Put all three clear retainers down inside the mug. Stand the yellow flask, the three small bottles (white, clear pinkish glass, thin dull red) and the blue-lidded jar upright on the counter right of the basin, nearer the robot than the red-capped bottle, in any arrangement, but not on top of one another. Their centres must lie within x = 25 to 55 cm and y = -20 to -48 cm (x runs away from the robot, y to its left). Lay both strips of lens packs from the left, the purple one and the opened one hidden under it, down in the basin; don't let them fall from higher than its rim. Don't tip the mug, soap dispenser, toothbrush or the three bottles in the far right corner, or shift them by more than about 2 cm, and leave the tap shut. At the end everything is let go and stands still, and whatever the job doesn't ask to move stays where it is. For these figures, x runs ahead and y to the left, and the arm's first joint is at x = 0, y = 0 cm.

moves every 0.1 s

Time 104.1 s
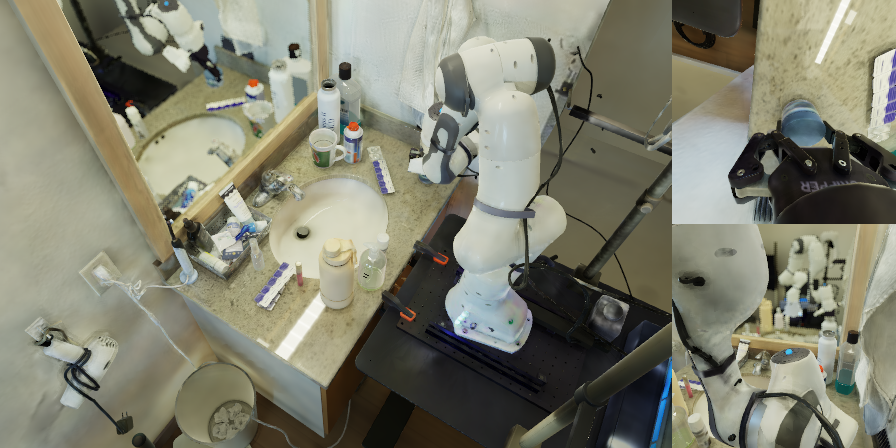C554 R578792519510596527404501530071e575639442

R503503512503500501490
R503502512503499501490
R503502511503499501490
R504503509
R503503506
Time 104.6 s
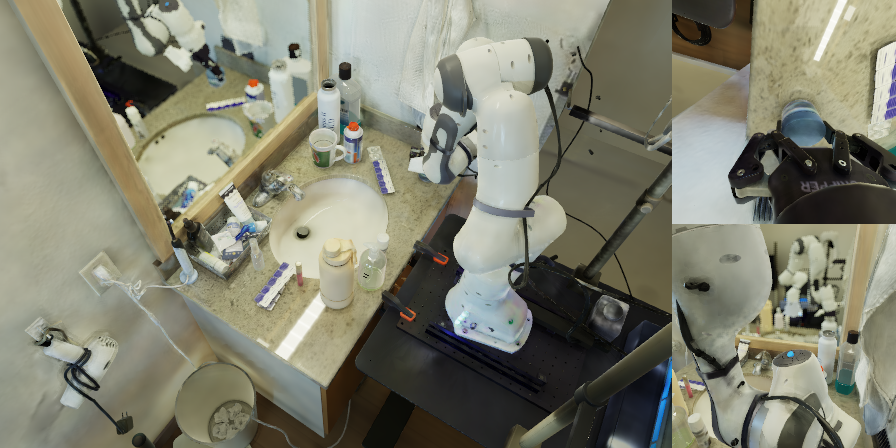C554 R578792521509595529405500530071e574640443

R502502503
hold
hold
hold
hold
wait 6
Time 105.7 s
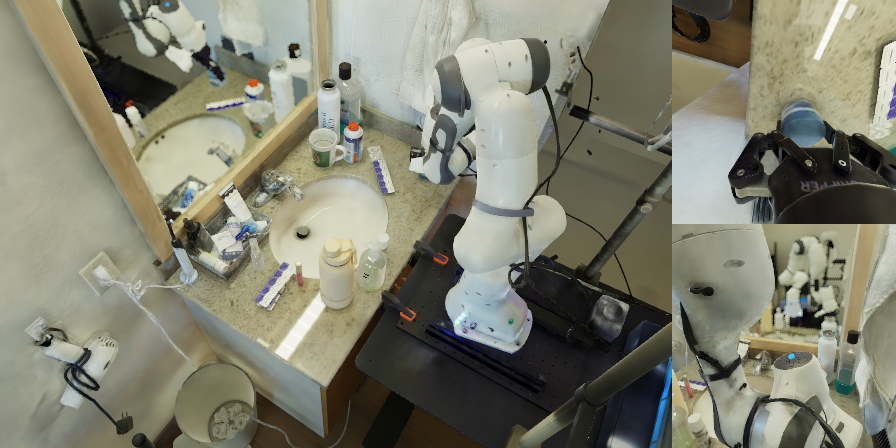C554 R578792522509595530404500529071e574641444

R500499499500501500517
R500499499500501500517
R500499499500500500517
R500500498500500500511
hold
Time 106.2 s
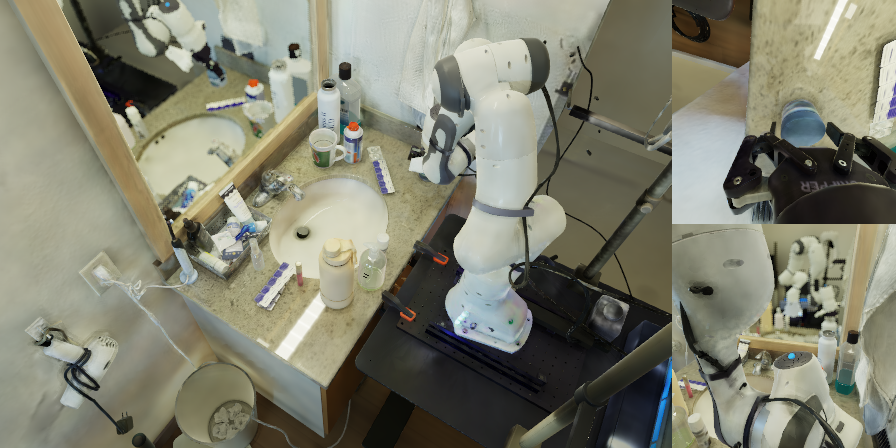C554 R579792522509595530404500529088e574641444

R500500498
R500500498
R500500498
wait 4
R499485500
R499472500
R493458487495500501500
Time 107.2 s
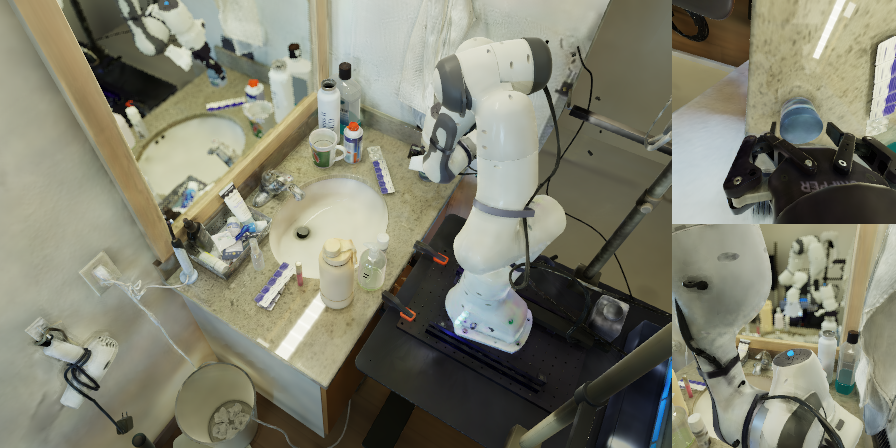C554 R578790522508595530404499529088e575639441

R488449473490500502500
R482454462487500503500
R481462455487499503500
R480473450486498503500
R485484459488498502500
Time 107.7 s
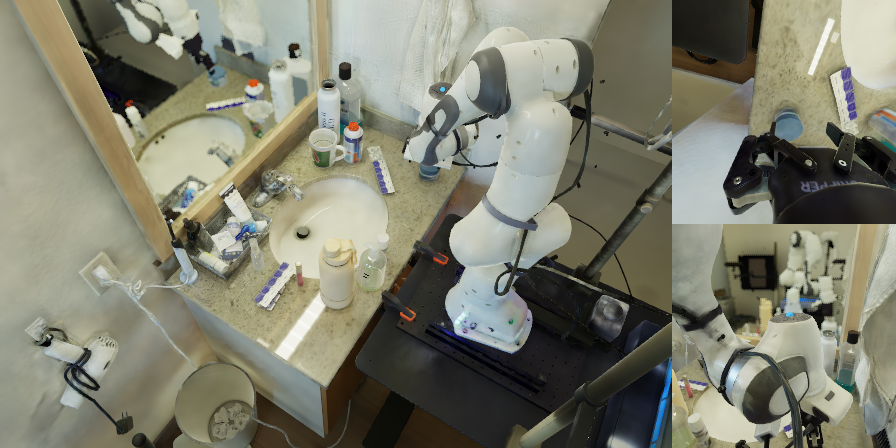C554 R571778512504598519405499530088e584629428

R485488460488499502493
R484489460488499502493
R481489457487499503495
R484489466489499502500
R483488465489499502486
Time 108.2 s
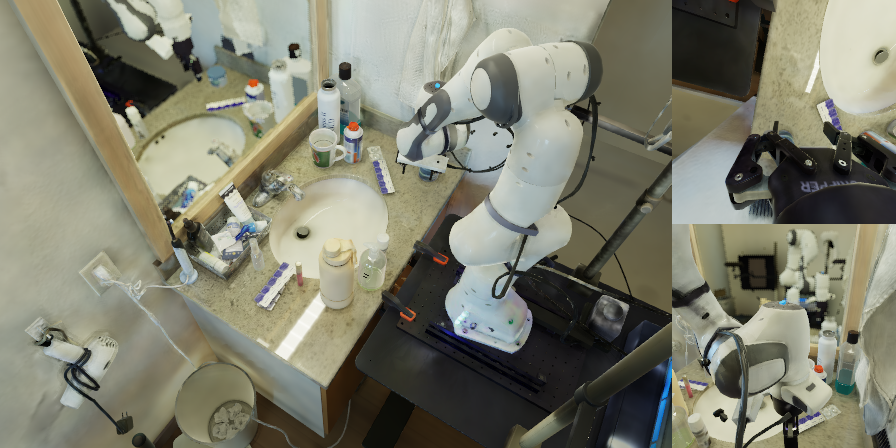C554 R563775497500600504405499530079e584625419

R481488463488499503486
R477488458487499504490
R480489466489498503500
R480488465489498503500
R479487462488499503500
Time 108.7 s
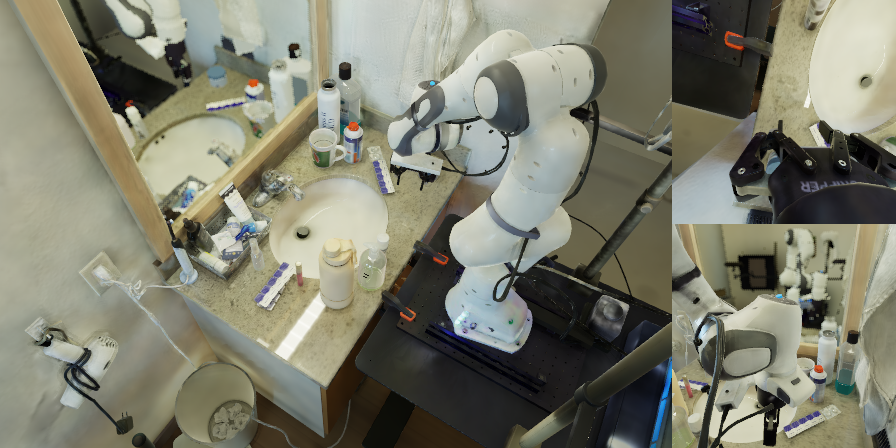C554 R555773484496599490405500530067e584623413

R477487457487499504500
R481488466489499503500
R482487464489499503500
R483487461488499503500
R481486455487499504500
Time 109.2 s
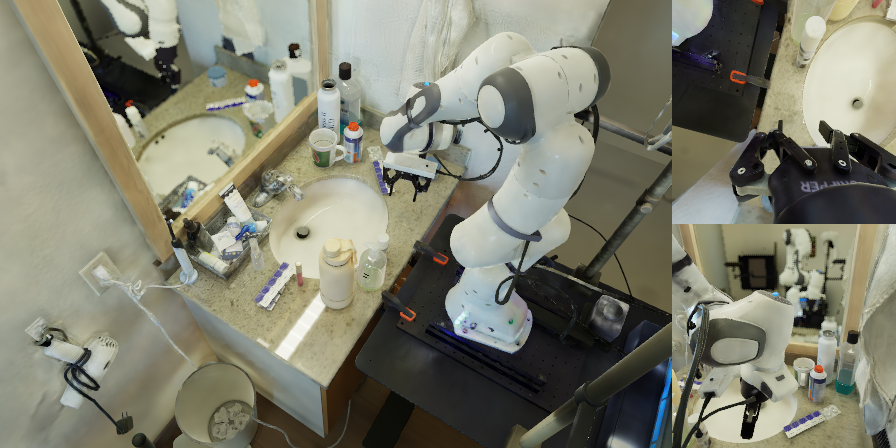C554 R548770470492597476405500530067e584622408

R484487464490499504500
R484487463490499504500
R483487460488499504500
R480487455487499504500
R483488464489499503500
